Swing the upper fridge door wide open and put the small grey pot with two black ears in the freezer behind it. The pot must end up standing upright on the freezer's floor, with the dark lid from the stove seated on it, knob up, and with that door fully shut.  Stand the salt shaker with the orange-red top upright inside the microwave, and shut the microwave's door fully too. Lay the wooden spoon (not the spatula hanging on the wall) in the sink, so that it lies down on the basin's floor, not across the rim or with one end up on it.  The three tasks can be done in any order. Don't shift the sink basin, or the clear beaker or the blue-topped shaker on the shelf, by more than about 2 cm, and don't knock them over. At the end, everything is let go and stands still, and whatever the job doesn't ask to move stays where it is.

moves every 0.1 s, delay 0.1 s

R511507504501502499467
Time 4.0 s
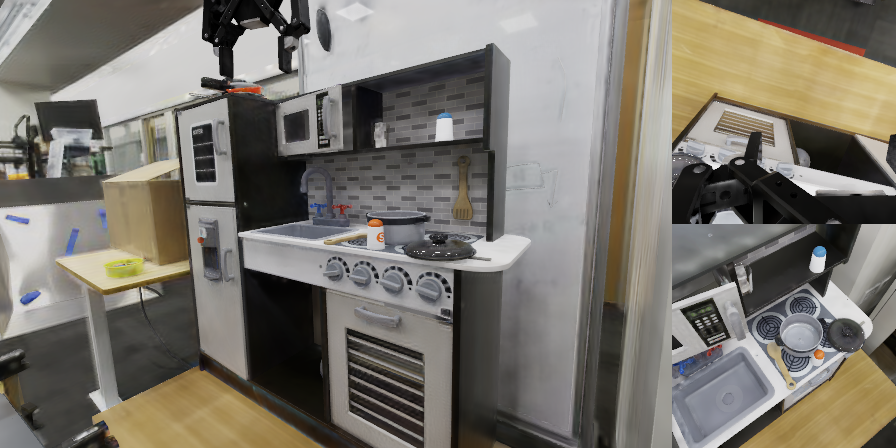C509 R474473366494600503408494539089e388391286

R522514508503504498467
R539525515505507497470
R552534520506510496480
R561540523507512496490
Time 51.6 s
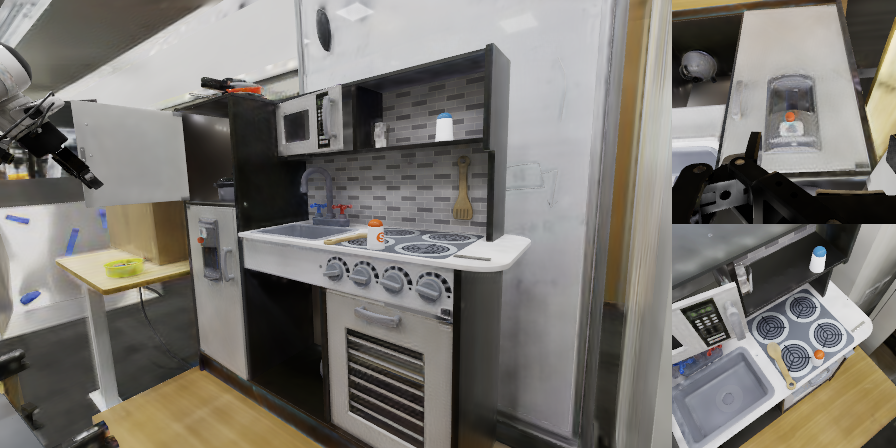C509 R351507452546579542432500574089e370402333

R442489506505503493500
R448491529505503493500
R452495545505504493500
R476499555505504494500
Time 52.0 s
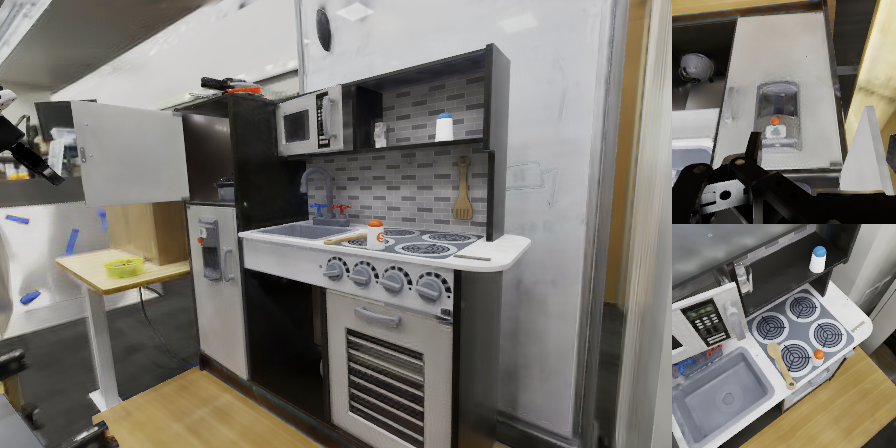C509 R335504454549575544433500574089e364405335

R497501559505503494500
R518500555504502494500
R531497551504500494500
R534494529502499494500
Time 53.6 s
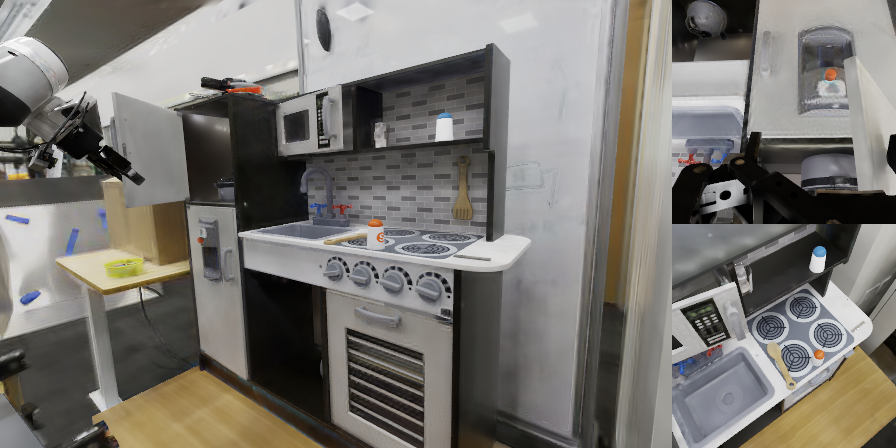C509 R386506455550570550429501570089e379398328

R569493496501493499500
R568493504500493499500
R566493511500493498500
R564494519500493498500
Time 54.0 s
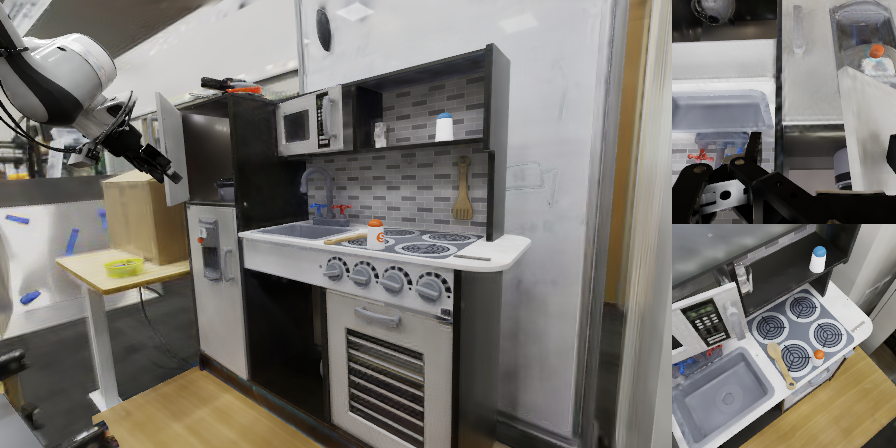C509 R408505455547571552427499568089e385397327

R562495529500492497500
R557497539500492497500
R554499545500492496500
R542501543499494497500
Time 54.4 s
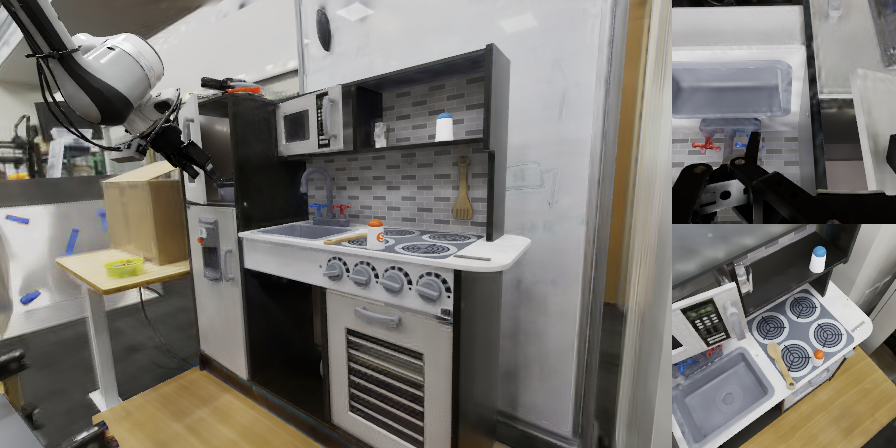C509 R424504460545571555424498565089e389399330

R531503539499495497500
R520502534499495498500
R514501529500495498500
R510500523500496498500
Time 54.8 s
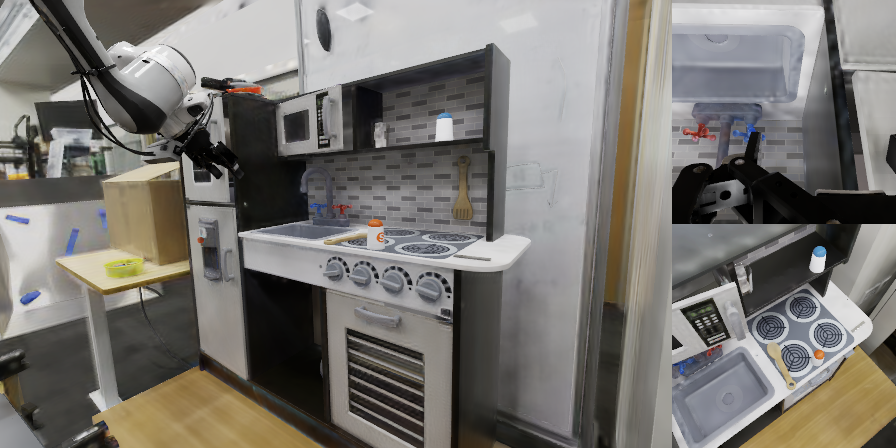C509 R434504469544570556422499563089e392403338

R509500519500496498500
R507500516499497498500
R506499515499497499500
R504499512499497499500
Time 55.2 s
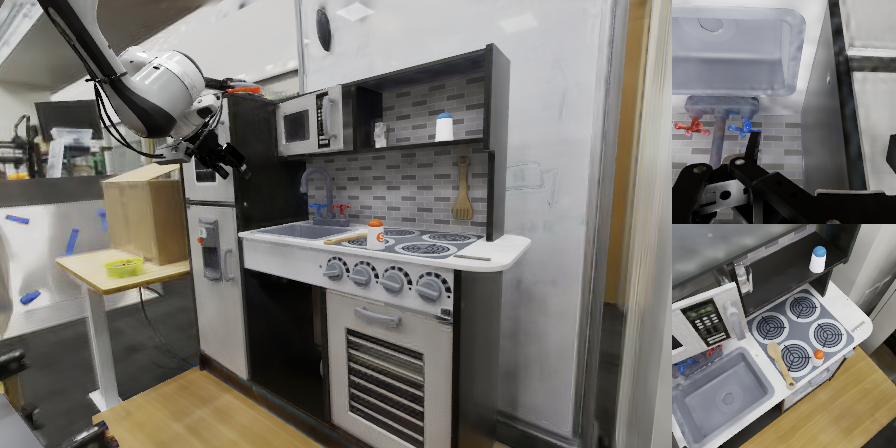C509 R437505473544570556421500562089e393405341

R504498512500497499500
R505498511
R505498511
R505498511
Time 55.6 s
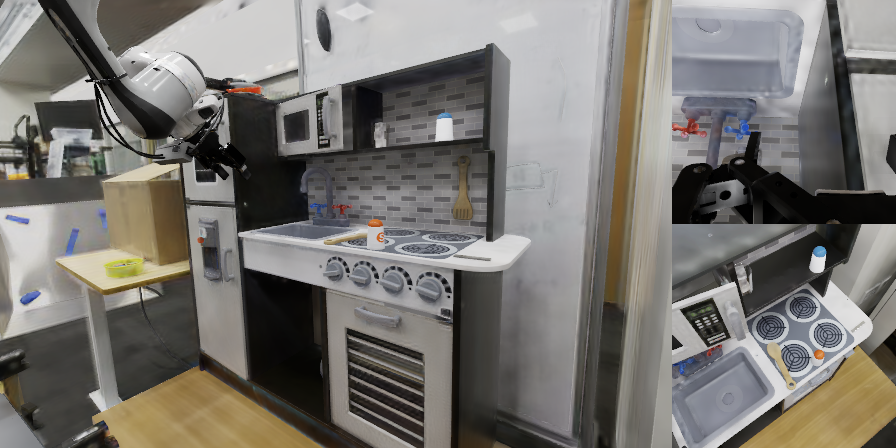C509 R437505473543571556421500561089e393405342

R505498511
R505498511
R505498511
R505494499499500499500
R506491488498501500500
R508486474497502501500
R509481460496503501500
